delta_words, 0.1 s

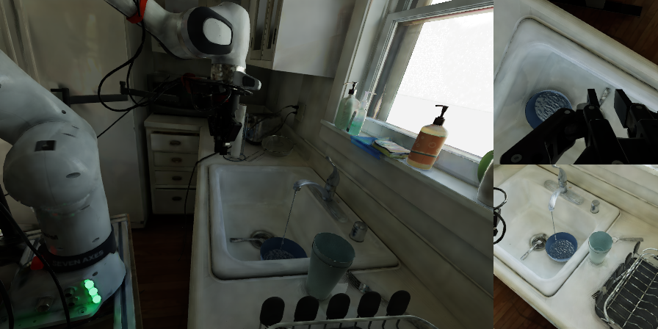R -45 234 578, -1 99 -17, -63 13 77, 23. Camera 490, 5 42 90, 99 -12 0

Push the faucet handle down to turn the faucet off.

R right 43 away 15 cw 3 tipright 1 close 18
